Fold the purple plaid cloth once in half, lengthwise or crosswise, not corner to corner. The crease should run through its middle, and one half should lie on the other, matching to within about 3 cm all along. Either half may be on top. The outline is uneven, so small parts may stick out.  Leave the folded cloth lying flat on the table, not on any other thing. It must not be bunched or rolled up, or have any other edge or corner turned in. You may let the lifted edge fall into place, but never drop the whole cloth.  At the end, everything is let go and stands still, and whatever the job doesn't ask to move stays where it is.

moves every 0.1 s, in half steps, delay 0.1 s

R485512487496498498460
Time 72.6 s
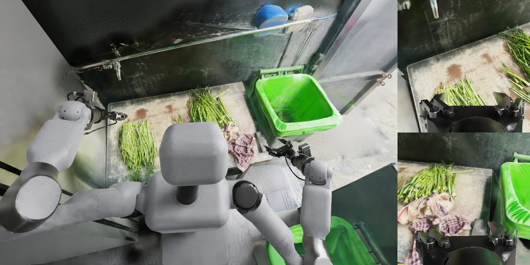C561 R594739367466559573591500542088e595709224 L400702387513582556598499479089e404609260

R469524475490496496460
R448542460484492491467e491436474
R432552451482490489486e491416472
R426560447480488489495
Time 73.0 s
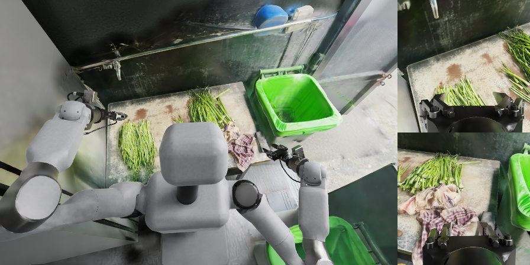C561 R587745361466565568589499546046e594703221 L400702387513582556598499479089e404609260

R426560449480488489500
R428564455480490489500e506432498
R426564457480490491500e520424511
R424572461478486491500
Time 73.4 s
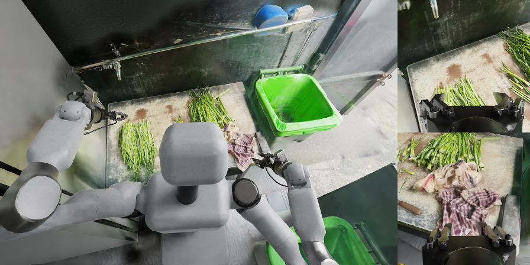C561 R573758352468576556586498552044e594691220 L400702387513582556598499479089e404609260

R427574469480488489500
R441564483484490491500
R452554492486490495500e561478569
R474540503490494496500e553474564
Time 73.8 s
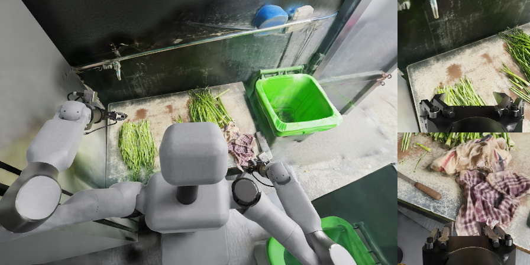C561 R561772347470585543582499558044e603685227 L400702387513582556598499479089e404609260

R484530499492496498500
R494516500
R500506500
hold
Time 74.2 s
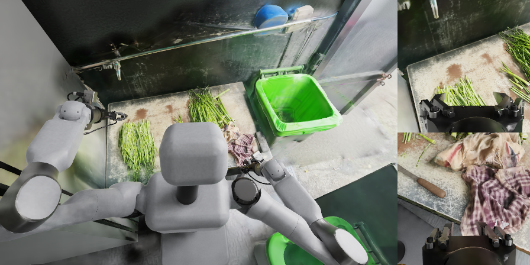C561 R557777347470587539580501560044e610683236 L400702387513582556598499479089e404609260

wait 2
R500504502
R496510506
R494514508
R494516506e515488525
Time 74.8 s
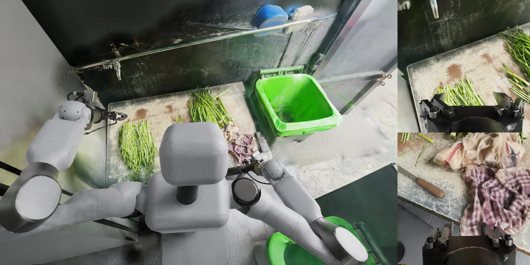C561 R557778348470587539580501560044e611683238 L400702387513582556598499479089e404609260

R496516506500502500500e515484527
R496516504
R494516504
R494514506
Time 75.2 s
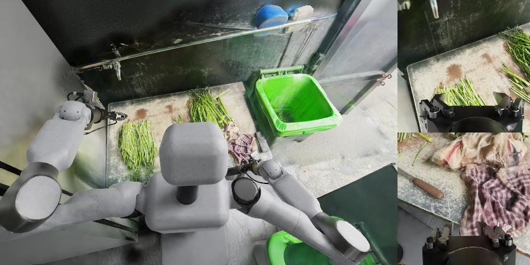C561 R556781350471587539581500559044e614682242 L400702387513582556598499479089e404609260

R494514508
R494516508
R496514504
R500510498
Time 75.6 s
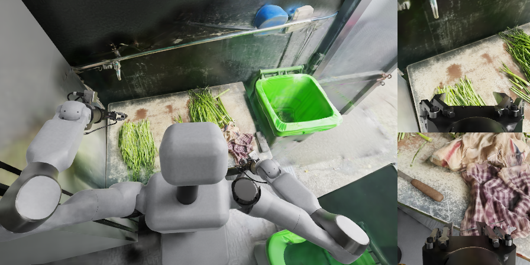C561 R555783352471587540581500559043e616683246 L400702387513582556598499479089e404609260

R502504494e500488502
R504500490e498486496
R504498490
R504500492
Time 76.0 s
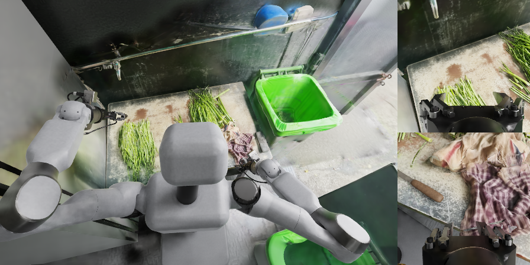C561 R555783351470587540581500559043e616682246 L400702387513582556598499479089e404609260

R502506496498502500460
R500508498500502500460
R496508496498500500469
R506504500500502498487
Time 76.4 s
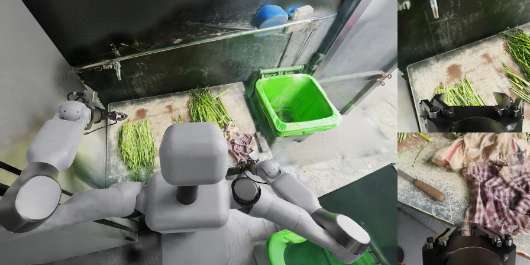C561 R554783351470587540581501559012e616682246 L400702387513582556598499479089e404609260

R508502502500502498488
R508502502500502498488
R508502502500500498488
R508502502
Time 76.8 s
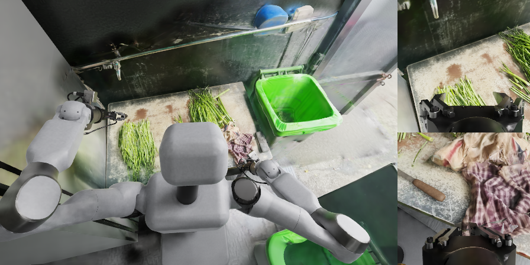C561 R554783351470587539581501559012e616682246 L400702387513582556598499479089e404609260

R508502502
R508502502
R508502500
R500500500500500500490
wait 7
R514478491
R529456481500504500490
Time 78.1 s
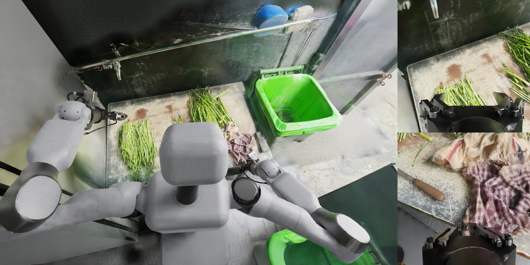C561 R554783350470587539581501559012e615682245 L400702387513582556598499479089e404609260

R539428476500506498490
R541410472500504500490
R543400474502488498490
R545398474502472498490
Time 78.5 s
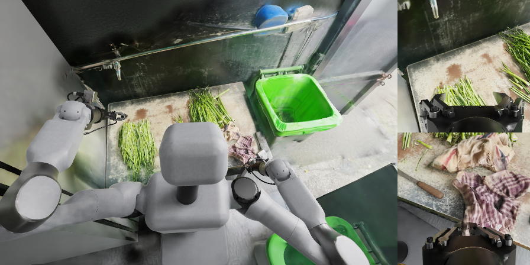C561 R561767345469587539581502559012e605677231 L400702387513582556598499479089e404609260

R547398480502466498490
R545400482502466496490e494510492
R537404488502464496490e514526509
R526406495502462498490
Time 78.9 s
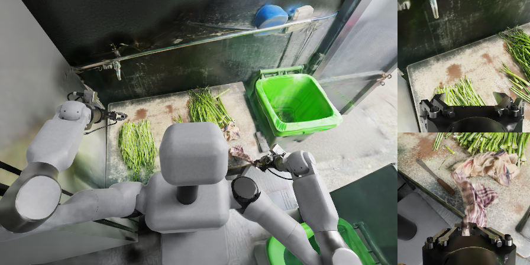C561 R568747339461587529563502578012e600673227 L400702387513582556598499479089e404609260

R514428501502462498490
R506446504502464498490
R503478522500462500490e557516573
R508500542500462500490e568526595
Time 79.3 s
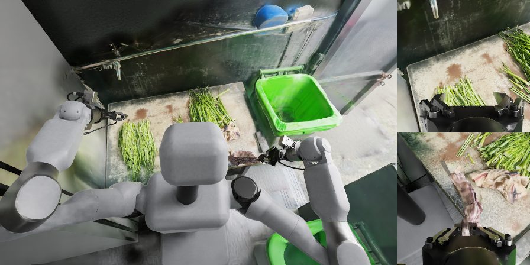C561 R570733339454587518538501592012e608675235 L400702387513582556598499479089e404609260

R508516552500478502490
R510524554
R506528546
R502526542e522526547
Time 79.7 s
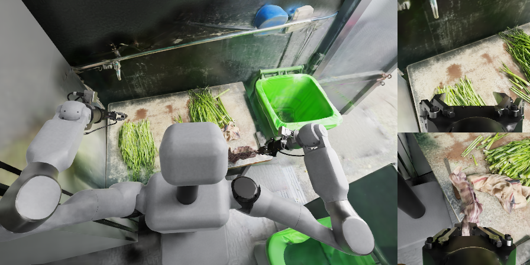C561 R572736350452587512526501597012e618678251 L400702387513582556598499479089e404609260

R502526542e522532547
R500524544
R504528544
R504532542
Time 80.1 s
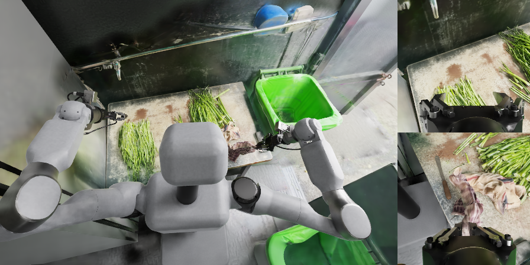C561 R572742359452587512526501597012e622682260 L400702387513582556598499479089e404609260

R504534540
R504536538e510518542
R504540534e508520538
R500540534
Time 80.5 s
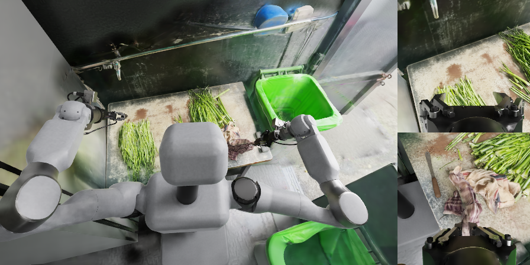C561 R573749367452587512526501597011e624684269 L400702387513582556598499479089e404609260

R501546524
R501552516
R502554498
R501552486
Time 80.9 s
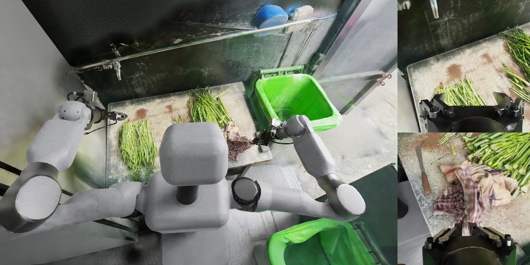C561 R573758373452587512526500597011e625685274 L400702387513582556598499479089e404609260

R499548470e497510478
R498544458e495512468
R496538460
R496536460
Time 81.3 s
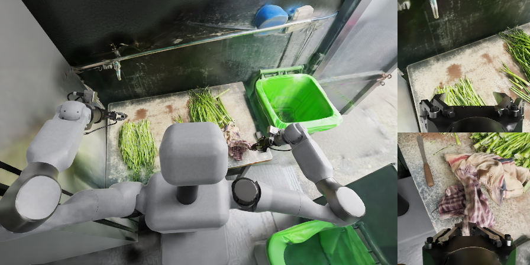C561 R573768367452587512526501597011e624686270 L400702387513582556598499479089e404609260

R498532464
R497528468
R497524476
R499520482e497512486
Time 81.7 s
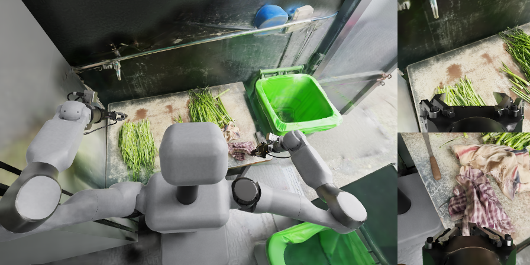C561 R572774361452587512526501597011e623685266 L400702387513582556598499479089e404609260

R499514486e497516488
R496508490
R498504494
hold
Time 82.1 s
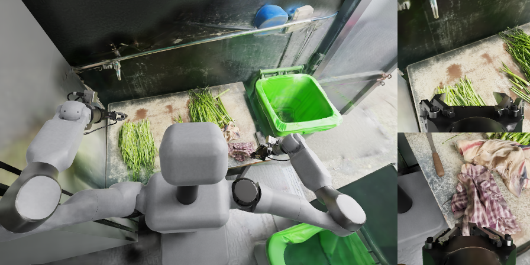C561 R572777359452587512526501597011e623687264 L400702387513582556598499479089e404609260

hold
hold
R500500498500500500516
R500500498500500500516
R500500498500500500513
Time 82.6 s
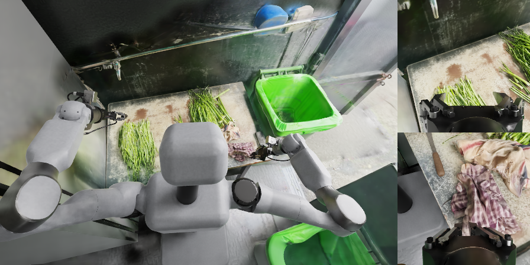C561 R572777359452587512526501597017e623687264 L400702387513582556598499479089e404609260

hold
hold
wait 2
R512478497
R524456493
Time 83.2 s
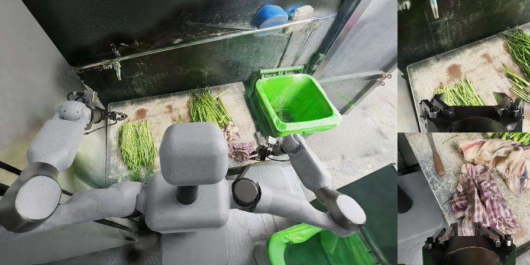C561 R573776358452587511526502597025e623687263 L400702387513582556598499479089e404609260

R540428496
R552412494
R556410496
R552414496
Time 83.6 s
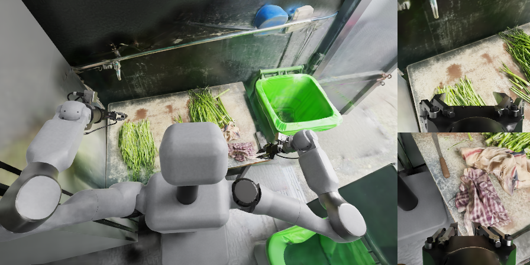C561 R580762356452587511525502597025e621688258 L400702387513582556598499479089e404609260

R530450499e498484494
R510484506e500480500
hold
hold
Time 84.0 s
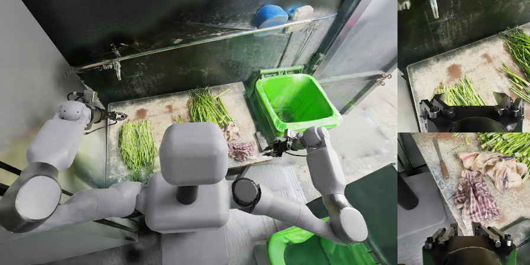C561 R586753355452587512526501597025e620686256 L400702387513582556598499479089e404609260

hold
hold
hold
hold
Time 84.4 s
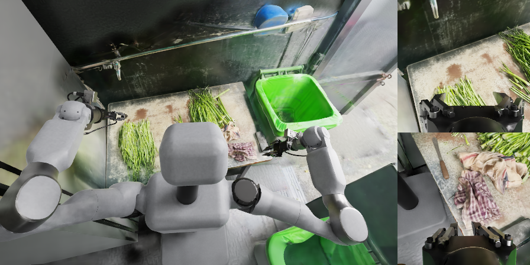C561 R585753355452587512526501597025e620686256 L400702387513582556598499479089e404609260

hold
hold
hold
hold
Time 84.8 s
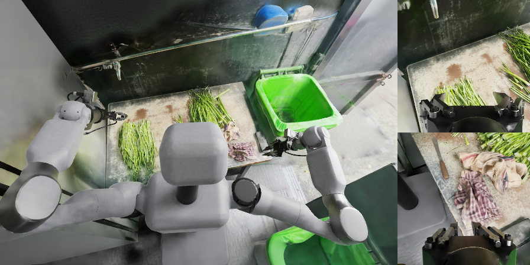C561 R585753355452587512526501597025e620686256 L400702387513582556598499479089e404609260

hold
hold
hold
hold
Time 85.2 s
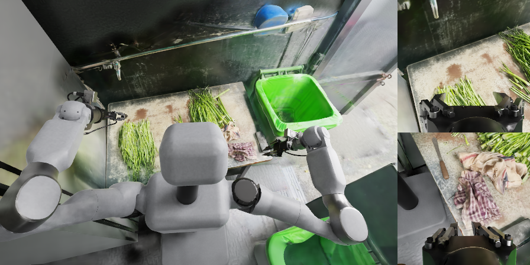C561 R585753355452587512526501597025e620686256 L400702387513582556598499479089e404609260

done
